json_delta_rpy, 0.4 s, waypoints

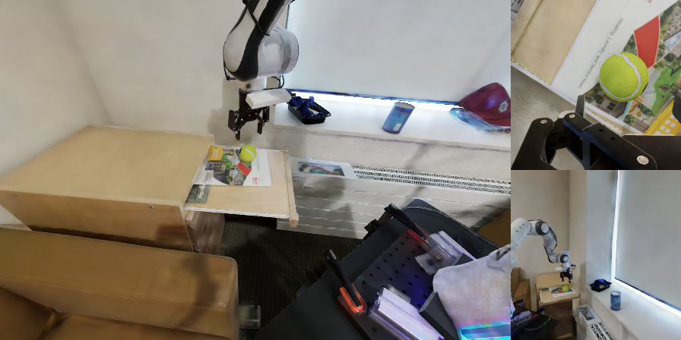R 641 34 64, 0 0 -100, 0 100 0, 89. Camera 138 358 408, 62 -45 -64, -54 -84 6

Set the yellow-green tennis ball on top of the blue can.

{"arm": {"position": {"x": -6.6, "y": 5.9, "z": -74.8}}}
